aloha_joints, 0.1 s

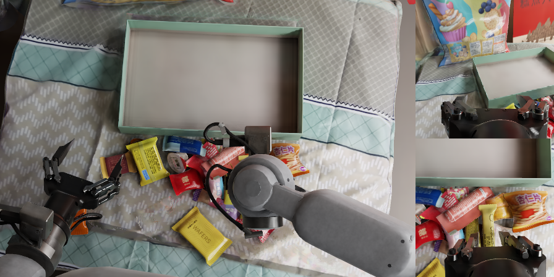R joints -32 53 -49 104 108 -26 69, 308 -81 27, 17 3 -99, 15 -99 0, 35. L joints 112 -72 -25 -124 -11 14 -4, 306 189 156, 82 -16 -55, -19 -98 0, 88. Camera 120 -30 1170, 22 3 -97, 14 -99 0
[1.951, -1.251, -0.441, -2.165, -0.195, 0.244, -0.065, 1.00, -0.555, 0.922, -0.854, 1.823, 1.884, -0.458, 1.209, 0.40]

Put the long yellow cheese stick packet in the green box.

[1.951, -1.251, -0.441, -2.165, -0.195, 0.244, -0.065, 1.00, -0.551, 0.918, -0.864, 1.820, 1.879, -0.453, 1.198, 0.34]
